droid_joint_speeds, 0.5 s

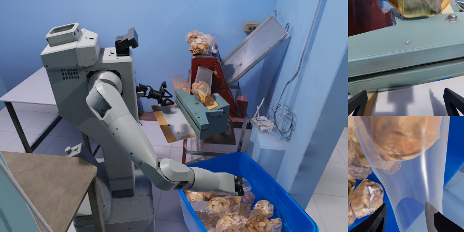R joints -49 -48 82 61 65 33 -7, 670 -297 -216, 38 55 -74, 9 78 62, 46. L joints -41 4 6 -147 5 39 2, 364 246 71, 92 -2 -38, -3 -100 -2, 89. Camera 163 -1223 952, 12 82 -56, 99 -15 0

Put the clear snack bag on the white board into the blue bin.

[-0.02, -0.13, -0.01, 0.17, -0.05, 0.03, 0.07, 0.48, 0.00, 0.00, 0.00, 0.00, 0.00, 0.00, 0.00, 0.01]
